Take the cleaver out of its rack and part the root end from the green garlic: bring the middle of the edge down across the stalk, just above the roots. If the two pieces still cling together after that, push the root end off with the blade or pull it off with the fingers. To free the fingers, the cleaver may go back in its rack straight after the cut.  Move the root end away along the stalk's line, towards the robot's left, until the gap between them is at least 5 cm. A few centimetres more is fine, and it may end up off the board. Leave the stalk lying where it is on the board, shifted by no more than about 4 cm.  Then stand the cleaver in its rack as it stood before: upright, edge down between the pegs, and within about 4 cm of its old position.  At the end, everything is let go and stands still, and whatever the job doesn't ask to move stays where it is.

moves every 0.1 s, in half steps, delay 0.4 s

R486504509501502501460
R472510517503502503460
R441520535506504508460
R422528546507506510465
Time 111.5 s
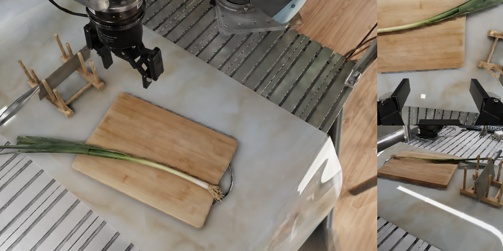C562 R473631349498600498588501453087

R400536560509508514480
R393538564509510514491
R391540567510510515500
R389540568512510514500
R396544564512508514500
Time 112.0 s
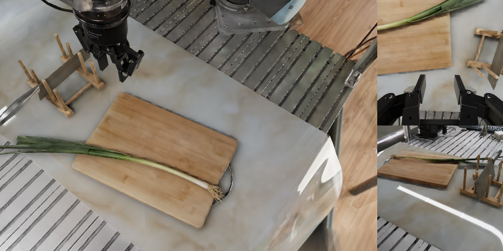C562 R465634354494600501587506452045

R401550562511506511500
R423552548507506507500
R438554538506504506500
R464542520
R476534513
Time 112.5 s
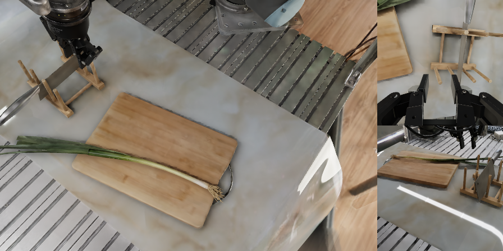C562 R439644370483598511582520446036

R490516507
R497508503
hold
hold
hold
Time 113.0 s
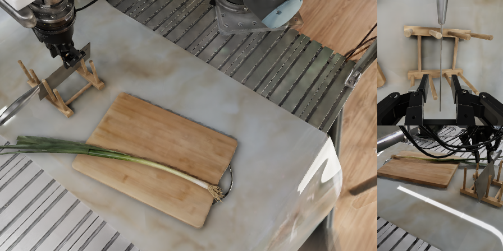C562 R428653377480597514580525445036

R496518501
R490536504
R486558509
R485564510
R487558507
R489544506
R494524503
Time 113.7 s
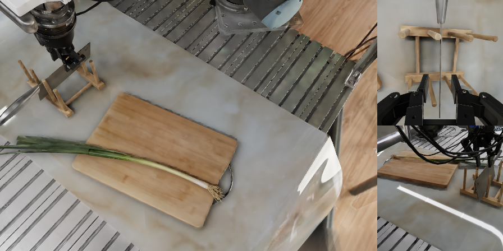C562 R427656377480597514580525445036

R497512503
hold
hold
R500502500500500500464
R500500500500500500464
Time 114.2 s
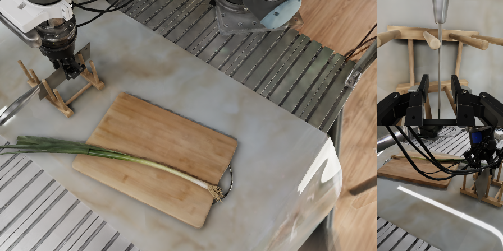C562 R425667379480597514580525445036

R500500500500500500464
R500500500500500500479
R500500500500500500494
hold
hold
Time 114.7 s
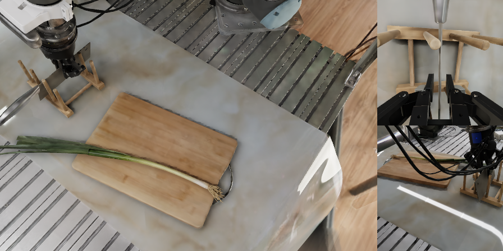C562 R425668379480597514580525445021

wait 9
R500480500497500497497
R501458499496502493497
R500420500491504489497
R499398499490504487497
R497368500487504485497
R500354497487504485497
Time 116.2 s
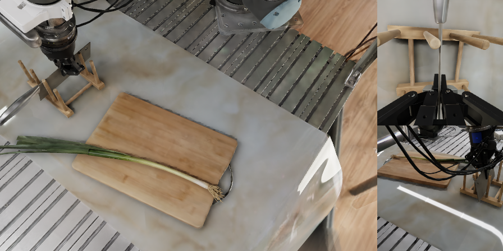C562 R425667379480597514580524445003

R534370471487504485497
R570402445490500487497
R605454418493496490497
R615480411496494496497
R622506406497494497497
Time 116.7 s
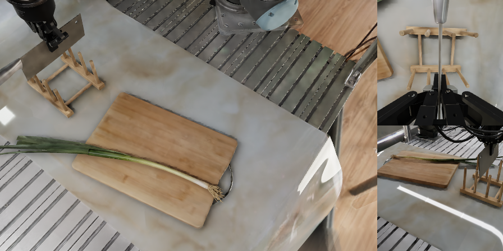C562 R425644379492599507580511441003

R622508406497492497497
R622512406497492497497
R622516406497492497497
R620524408497494500497
R617530408497492500497
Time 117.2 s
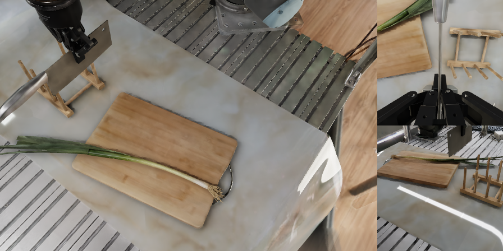C562 R448634361499600502582502443003

R619540409500492500497
R617542411500492500497
R617546411500492500497
R615546411500492500497
R615546411500492500497
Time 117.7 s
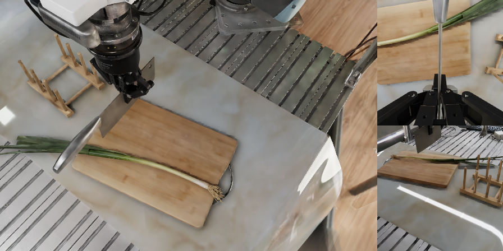C562 R475639340500600500586500448003

R613542409500492500497
R598540422500492500497
R582540435500494500497
R552534458
R532530473
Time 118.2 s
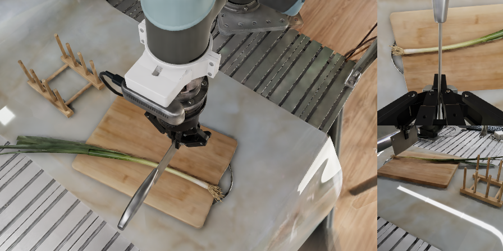C562 R501649320500600500589500454003

R511516489
R507508496
hold
hold
hold
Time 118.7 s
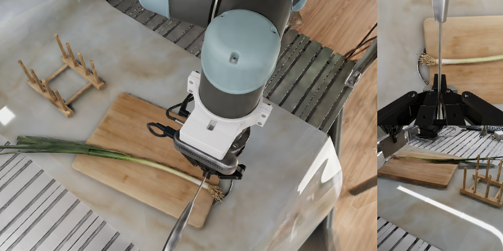C562 R515657309500600500590500457003

R501506499
R500512497
R501516496
R501516499
R501514499
R501510499
R501508499
R500508500
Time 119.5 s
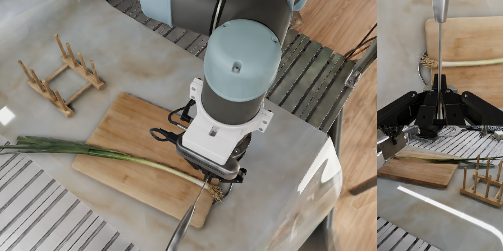C562 R516660308500600500590500457003

R500510500
R500508500
R500510500
R500508500
R500506500
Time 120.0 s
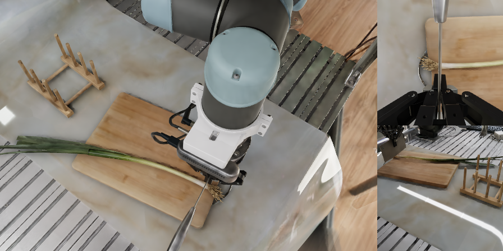C562 R516662308500600500590500457003

R500506500
R500506500
R500506500
R500506500
R500508500
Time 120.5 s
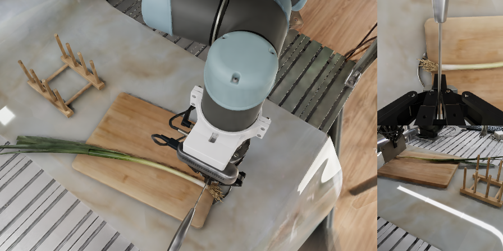C562 R516663308500600500590500457003

R500508500
R500508503
R500506503
R500506500
R499504499
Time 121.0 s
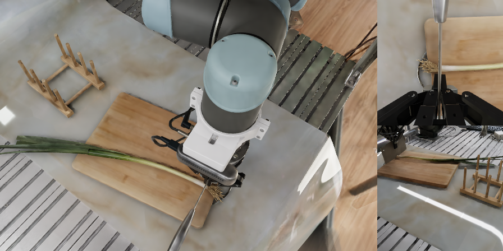C562 R516665308500600500590500457003

hold
hold
hold
hold
R496500501494498492497
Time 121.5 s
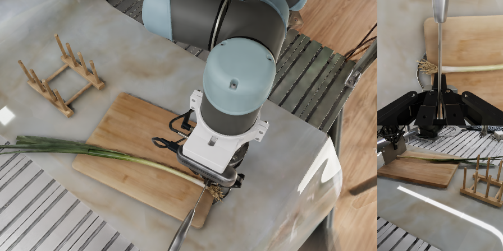C562 R516666308500600500590500457003

R493498504491498483497
R487498507484500468497
R485496507482500461497
R480500509477500455497
R482500507477500455497
R483504509478500456497
R483502506481500459497
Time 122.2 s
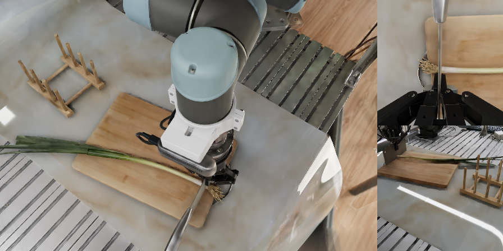C562 R515666309513599494589486457003

R489506506485500469497
R492504503488500478497
R497504503496500490497
hold
hold
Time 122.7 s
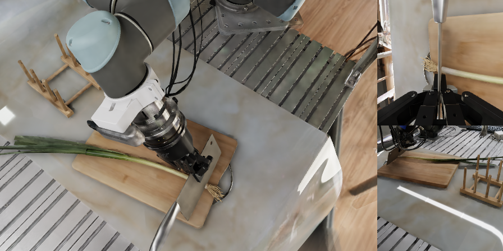C562 R511667310542588480580453462003

hold
hold
R501490499503500508497
R504482499509500517497
R501456499513500529497
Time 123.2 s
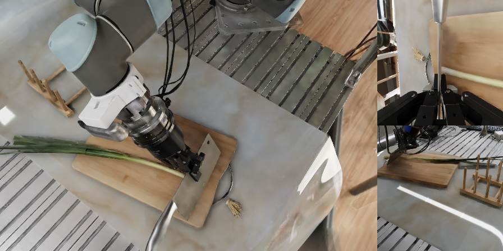C562 R510668311550583476575444464003

R497438500516500535497
R479402510521500548497
R465380522523502553497
R430392549520506545497
R406424571516510532497
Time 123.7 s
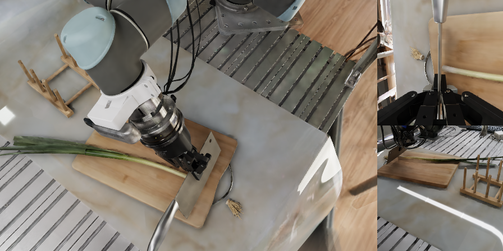C562 R510664311540589481581455461003

R385460589510512518497
R384466591507512515497
R384474594506512511497
R385476595507512513497
R384478594507512513497
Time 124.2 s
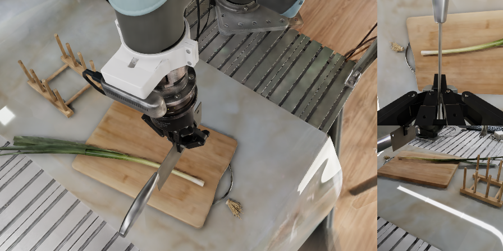C562 R497644321510599496588489454003

R383478595507512513497
R383482595504512510497
R384486597506510508497
R384494597504508507497
R384498594504506507497
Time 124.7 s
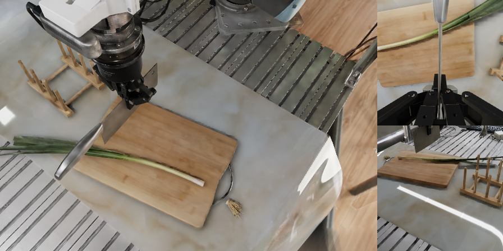C562 R471639341499600501584501445003

R383506592501504504497
R387512591
R401516579
R418516568
R444512543
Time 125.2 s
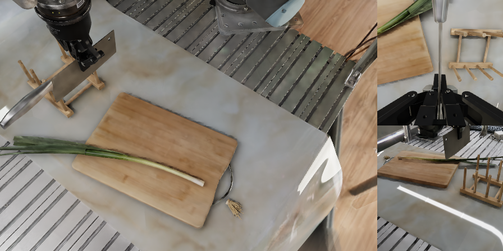C562 R445637362494600505580508440003

R458508532
R482504513
R490500507
hold
hold
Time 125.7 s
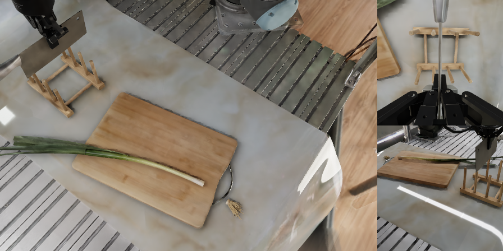C562 R426640378494600505579508440003

R499520499503500503497
R499540499504498507497
R501576499507498510497
R503596500509496511497
R503596500510496513497
R500588500509496511497
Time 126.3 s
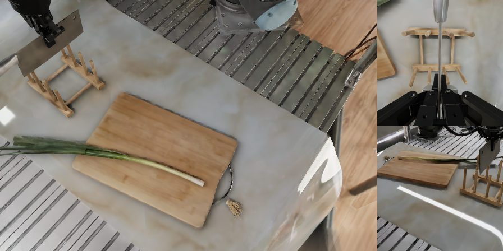C562 R424642379493600506579509440003

R500562500506498508497
R500546500504498507497
R500530500504498507497
R501528501506498506497
R500518503
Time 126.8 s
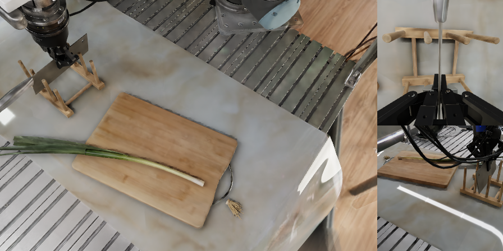C562 R425661379484598511580520443003

R499508501
hold
hold
R500500500500500500521
R500500500500500500521
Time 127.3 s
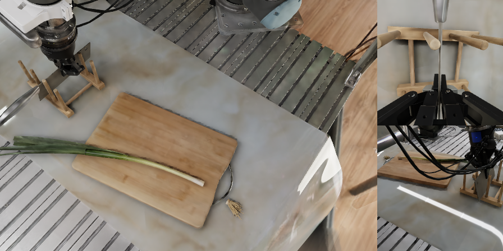C562 R425667379480597514580525445003

R500500500500500500521
R500500500500500500509
hold
hold
hold
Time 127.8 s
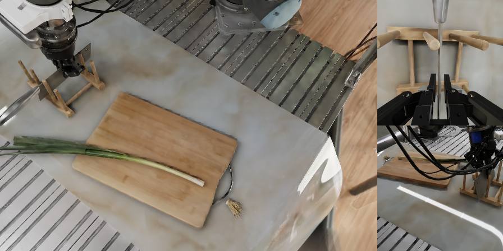C562 R425667379480597514580525445014

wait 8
R503484497500500500522
R507470496500500500522
R514438491500500500522
R517418488499500501510
R520398486
R522394486
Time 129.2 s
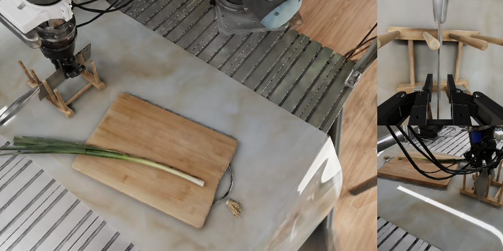C562 R425666379480597514580525445030

R521406487
R517420488
R513446493
R510458493
R506480497
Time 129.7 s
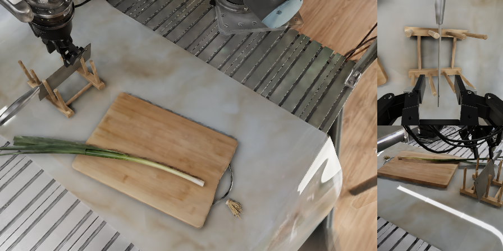C562 R429647376480597514580525445046

R501490499
hold
hold
hold
hold
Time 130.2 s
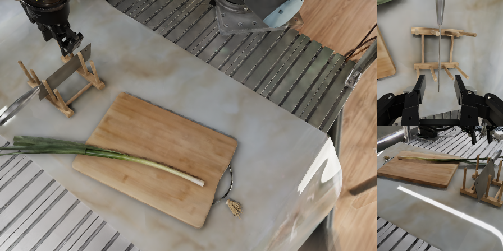C562 R431637374479597514580525445046

hold
hold
hold
hold
hold
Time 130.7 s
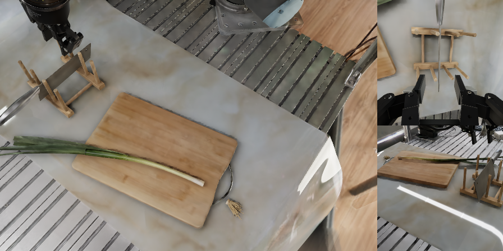C562 R431637374479597514580525445046

hold
hold
hold
hold
hold
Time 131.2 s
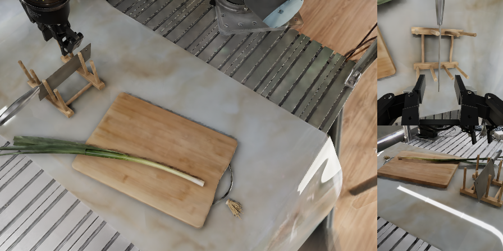C562 R431637374479597514580525445046

done
